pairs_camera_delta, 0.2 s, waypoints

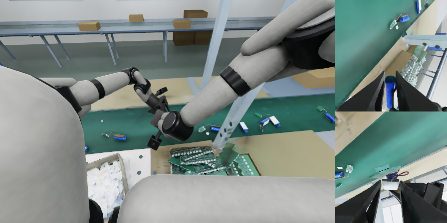R -9 54 567, 0 14 99, -88 -46 6, 33. L 5 17 618, 69 61 39, 64 -26 -72, 19. Base. Camera 612, 0 -70 -72

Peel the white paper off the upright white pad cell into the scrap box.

R: grip=-6 | L: position x=+0 y=+0 z=+0 grip=-19
